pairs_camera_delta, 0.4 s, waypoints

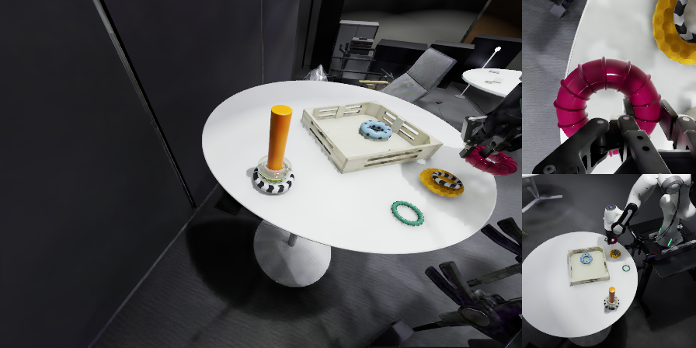R 537 -49 460, 0 68 73, -91 -30 28, 30. Camera 350, 1 -69 -72

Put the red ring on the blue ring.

position x=-106 y=-115 z=+41 rotation rx=-1.0 ry=+0.1 rz=+1.1 grip=-30
